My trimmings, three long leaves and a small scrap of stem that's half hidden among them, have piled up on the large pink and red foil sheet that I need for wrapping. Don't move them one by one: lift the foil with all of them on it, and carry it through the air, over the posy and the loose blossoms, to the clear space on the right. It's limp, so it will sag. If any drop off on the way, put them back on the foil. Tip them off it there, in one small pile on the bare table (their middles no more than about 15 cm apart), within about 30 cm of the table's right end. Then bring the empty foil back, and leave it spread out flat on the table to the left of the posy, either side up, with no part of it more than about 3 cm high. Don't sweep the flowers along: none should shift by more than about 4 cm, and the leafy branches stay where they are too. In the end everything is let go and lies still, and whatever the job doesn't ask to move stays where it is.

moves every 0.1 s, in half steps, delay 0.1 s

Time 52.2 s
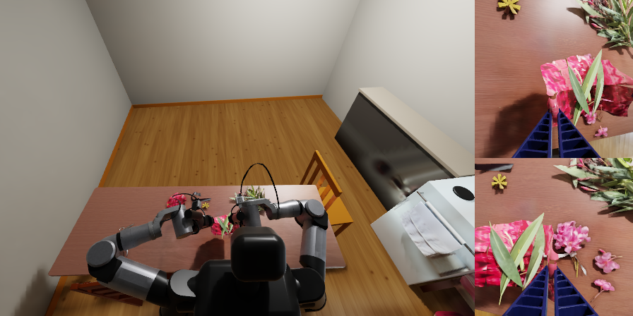C548 R512750361481590539598513518009e587691342 L476750355531587538592462512009e397680298

R562500503 L562500501500504494493e518538554
R560500501502502496492 L562500505502502494493e522540552
R560500503 L560500503500502494493
R560500503500500498492 L562498501500502494493
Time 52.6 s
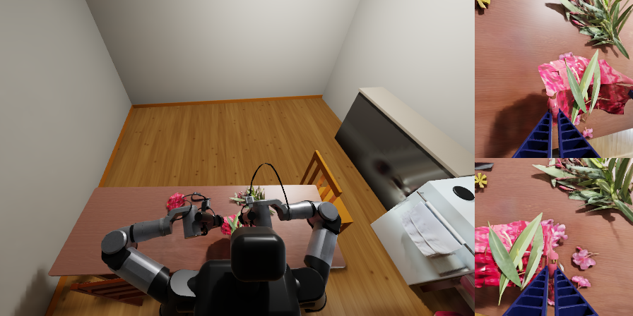C548 R525750361484590541598509518009e599688338 L489750355536585538590458510009e402686309

R560500503500502498492 L560500503500502494493
R558500500500502498492 L560502503500502494493
R560500501500502496492 L560502505500502494493
R560500503 L562504501500502494493
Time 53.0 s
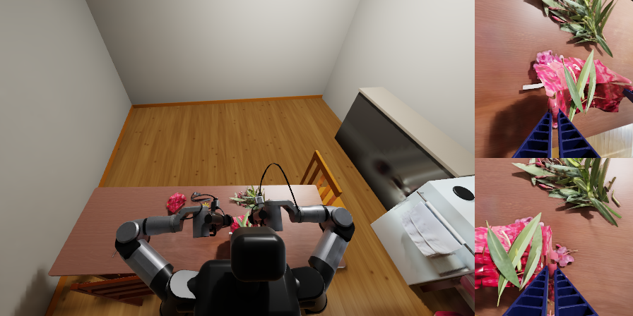C548 R538750362487590541598506517009e610687331 L502750356540583538588454508009e409691319

R558502502500502498492 L560504503500502494493
R560506501 L560508501500502494493e541538535
R560508501500502496492 L558510502502502494493e542540533
R560512501 L560512499500502494493
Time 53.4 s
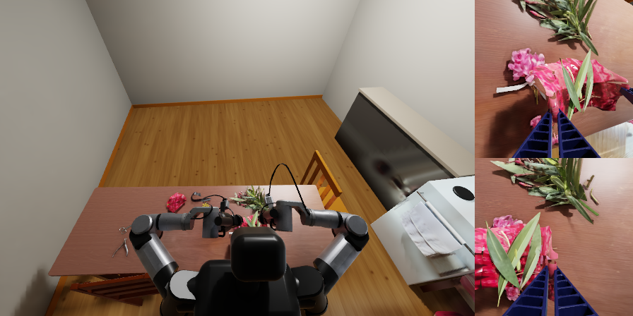C548 R551751362490591541599504516009e620685322 L515751357545581538586450506009e418697327

R558512500 L558516500
R560516499 L558518498500500498493
R558520498 L556520498
R556522498500502498492e528496450 L554526496498502498493
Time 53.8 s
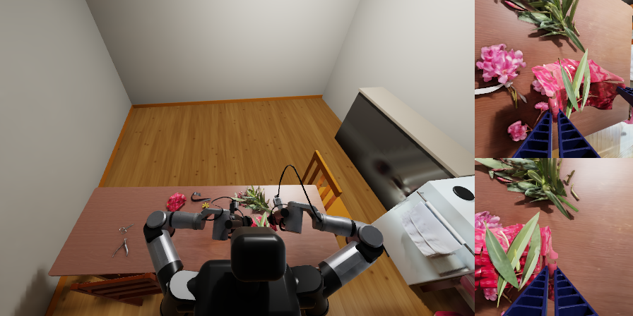C548 R563755362490591541599504516009e628682311 L528754357546580539585448506009e429703333

R558524498e524494452 L554526498e549538516
R554526498 L554528498500500498493e551540512
R556528498 L554530496
R558530498 L552532496498500498493
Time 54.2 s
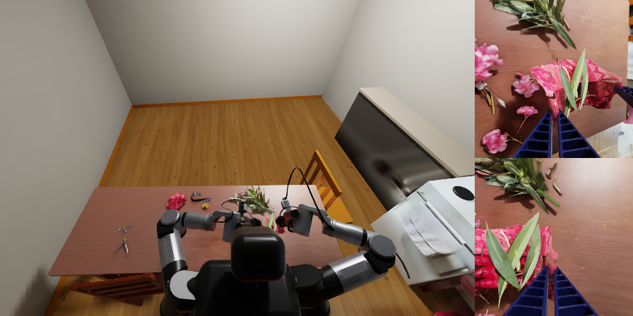C548 R574760362491590542599503516009e632679301 L539759356548579538584446505009e440709336

R560530499500502498492 L552530496
R560530499 L554530496
R558530496500502498492 L554530496500502498493
R560530497 L554530498e546534496
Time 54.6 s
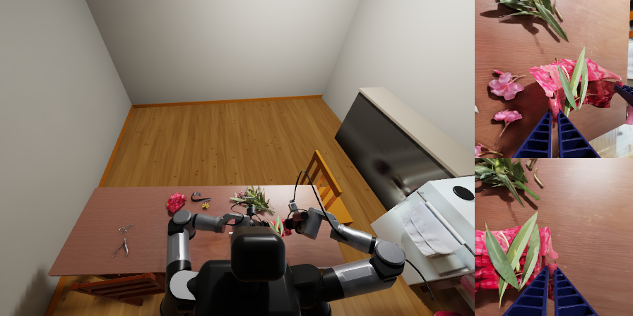C548 R586766362492590542599502516009e634675293 L551765356549578538583445505009e451714337

R560530497498504498492 L552532498500500498493e549534494
R562530497 L552532496
R560528499 L552532498500500498493
R560532499498502498492 L550534496498500498493
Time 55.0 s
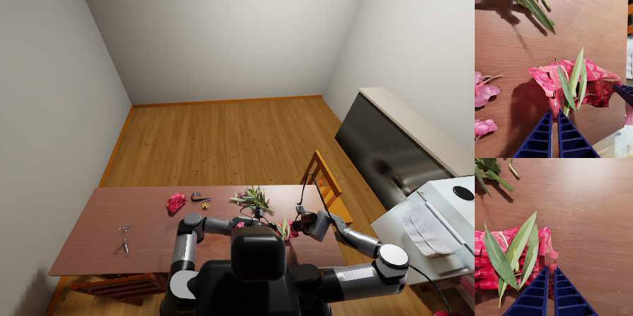C548 R596771361492590542599501516009e634673289 L561770356550577538583444505009e459719336

R560536499496502496492 L544536497496500498493
R550542500494502498492 L528542498494500498493
R536542501492502499492 L510544499492500499493
R528536502494502500492 L502538500492500499493
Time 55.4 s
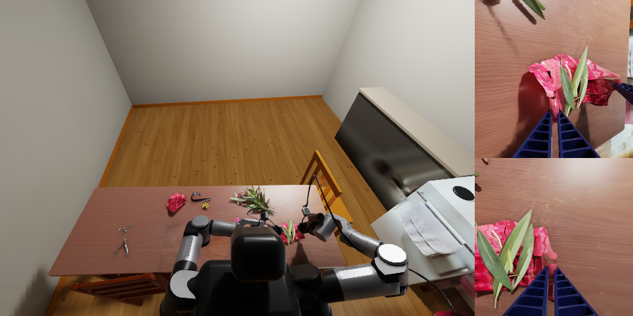C548 R607779361494592538599500516009e635674289 L569779355552578535582443506009e466723334

R518520501 L502522498
R514516501496502500492 L502520498496500500493
R512518503494502500492 L502520496494500500493
R514520501494502498492 L500522498494500500493
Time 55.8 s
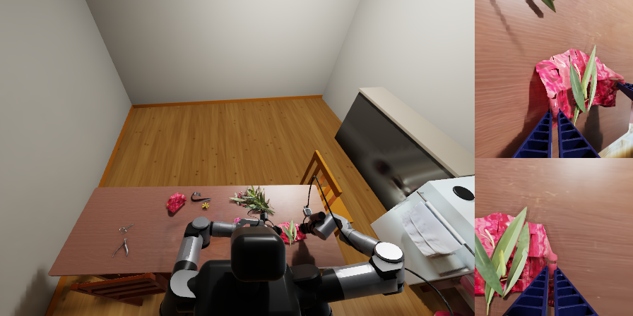C548 R610783361494593536599500515009e635677291 L569782355552579533581443508009e466724333

R512516501 L500518498496500500493e500492504
R510512501496500500492 L500514496496500500493e500490506
R508512501 L500510502498500500493
R508510503496502500492 L498512502496500500493
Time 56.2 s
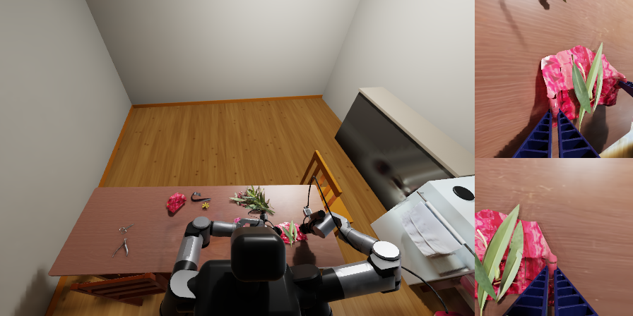C548 R611786362495594533599500515009e635680293 L569785355552580530581443510009e466724334

R508512501 L498514500
R508510503 L500512500
R506506500 L500508500
R504502500 L500504498
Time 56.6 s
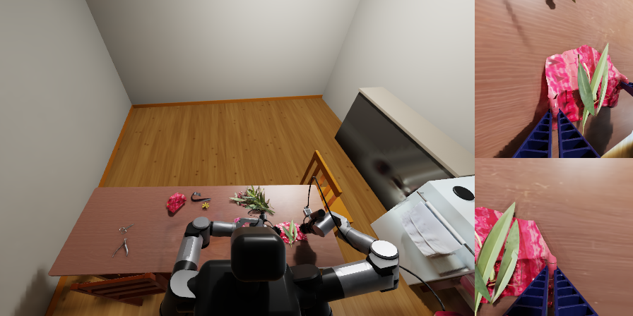C548 R612788362495595532599500515009e635681293 L569787356552580529581443511009e466724333

R504502500 L500502498
R504502500
hold
hold
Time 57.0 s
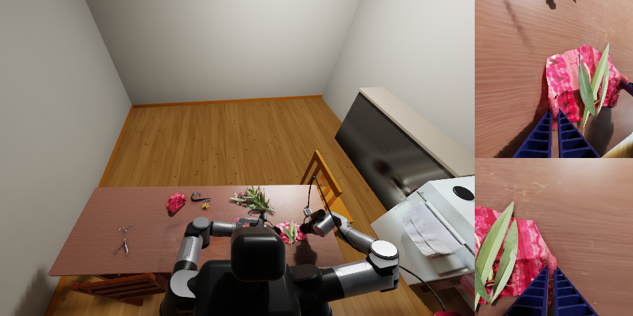C548 R613788362495595532599500514009e635681293 L569787355552580529581443511009e466724333

hold
hold
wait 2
R506478500499500490492 L500500498498500500533
R512456503499500482492 L500500498498500500533
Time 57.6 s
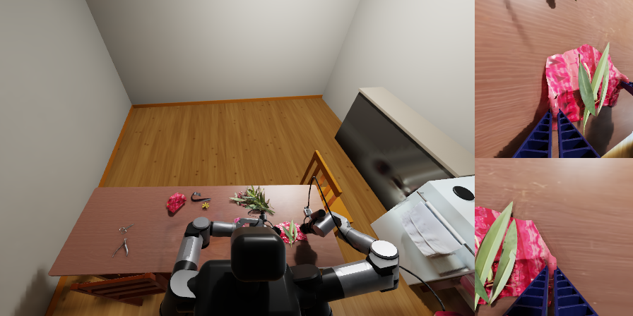C548 R613788361497595531599498514009e635681293 L569788355553580529581443511013e465724333

R507442509502498480492 L486478499500500500523
R510442507502500480492 L470454498500500500505
R510442507502500480492 L464442499
R510442507502498480492 L466442495
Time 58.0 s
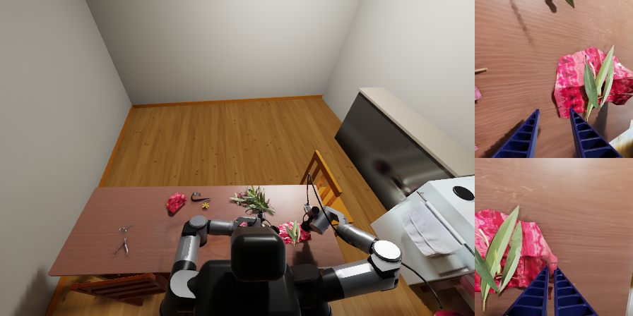C548 R617776362514594530597482513009e634678294 L564781354552580528581443511040e460721335

R510444507502498480492 L462444495
R512444507502500478492 L458446497
R507444509502500476492 L456450499502498506500
R505444508502498476492 L454450498501498510500
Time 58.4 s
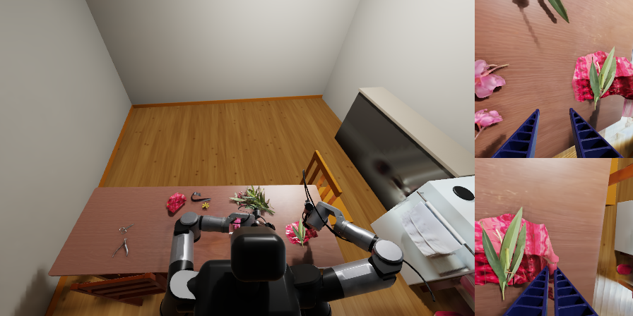C548 R620766362527591530594468513009e634677295 L556772354551581529582444512040e454716337

R506444506503498482492 L454448496501498510500
R508444507505498488492 L452452500501498508500
R508442505505498492492 L454452498501500508500
R508442503505498492492 L452452500501498508500
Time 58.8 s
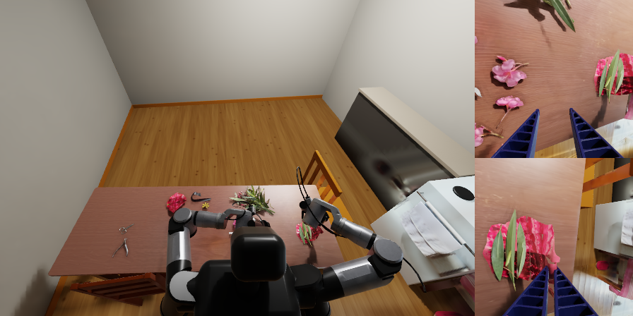C548 R622754363538587532589456514009e633676296 L545761353544585529586451513040e448708338

R508442505507498490492 L454452498501498508500e478478500
R506444504507498490492 L452454498501498508500e478480498
R506444502507498490492 L452452498501500508500
R508444503507498490492 L452452500501500508500
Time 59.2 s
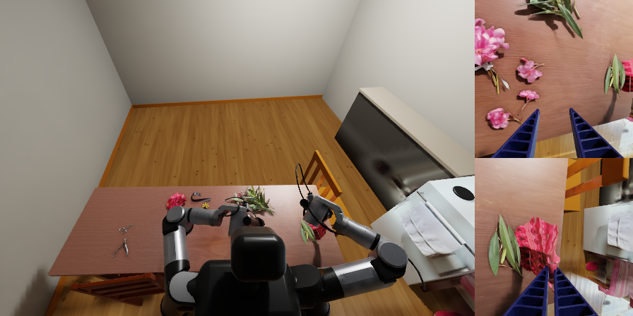C548 R624742364544582536585449512009e633673295 L534752352538587530589456514040e444703338

R504466502502498494492 L474470502
R498488502 L494490502
hold
hold
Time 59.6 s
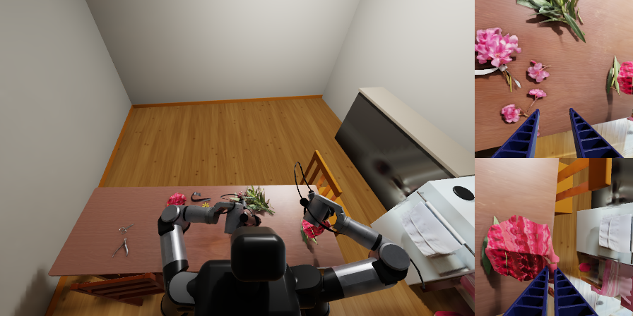C548 R625739364546581537583446513009e633672294 L531748353537588531590458514040e441699338

hold
hold
hold
hold
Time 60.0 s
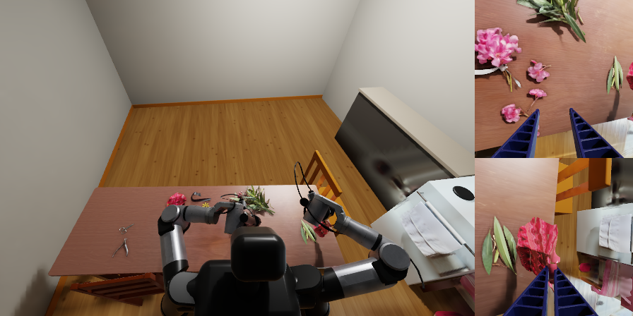C548 R625738364546581537583446513009e633673295 L531748353537588531590458514040e440699338

R470494500500500506492 L474498504
R442488500499500510492 L447500510502500502500
R440484503501498510492 L445502512
R440484503501498510492 L449500508
